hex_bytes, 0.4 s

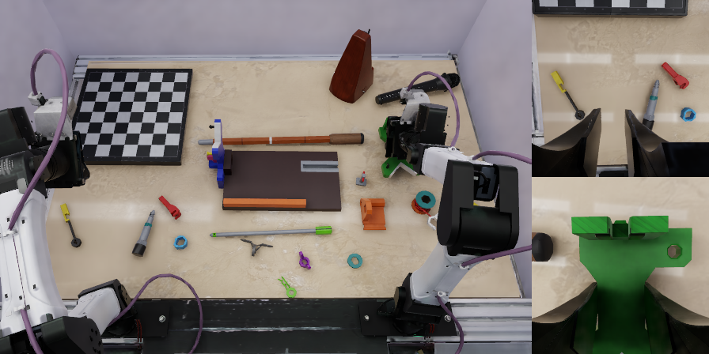R 323 915 589, -5 67 74, 100 1 7, 40. L -377 726 407, -1 76 65, 100 1 0, 21. Camera 957, -1 88 48, 100 1 0

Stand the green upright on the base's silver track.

80A7F87FF7E17FD81DADD800800800800800800C17
